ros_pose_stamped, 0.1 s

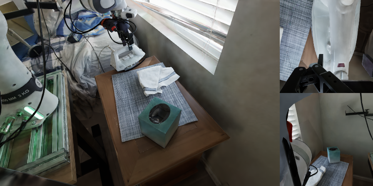R 472 273 116, 2 -2 -100, -17 99 -2, 70. Camera 276 -500 552, 18 66 -73, 91 -40 -13
pose: {position: {x: 0.4717, y: 0.2730, z: 0.1155}, orientation: {x: -0.085, y: 0.996, z: -0.011, w: 0.008}}
gripper: {position: 0.0700}

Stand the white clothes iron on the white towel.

pose: {position: {x: 0.4642, y: 0.2647, z: 0.1108}, orientation: {x: -0.082, y: 0.997, z: -0.017, w: -0.003}}
gripper: {position: 0.0695}
